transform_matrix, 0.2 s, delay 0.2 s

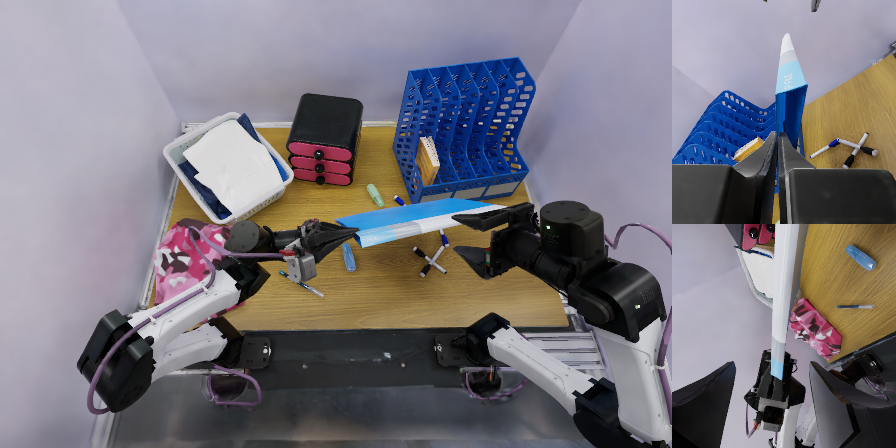R 139 -190 373, 72 38 -57, -56 -15 -81, 60. L 170 6 319, -1 -98 21, -72 -13 -68, 1. Camera -170 42 962, 49 0 -87, -1 -100 0
right matrix: 0.400 -0.562 0.724 0.139 -0.911 -0.152 0.384 -0.190 -0.105 -0.813 -0.573 0.373; gripper: 0.060
left matrix: -0.693 -0.721 -0.011 0.170 0.155 -0.135 -0.979 0.006 0.704 -0.680 0.205 0.319; gripper: 0.001

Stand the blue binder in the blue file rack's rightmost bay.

right matrix: 0.399 -0.563 0.723 0.139 -0.911 -0.153 0.384 -0.190 -0.105 -0.812 -0.574 0.372
left matrix: -0.723 -0.691 -0.001 0.169 0.168 -0.175 -0.970 0.016 0.670 -0.702 0.242 0.336; gripper: 0.000
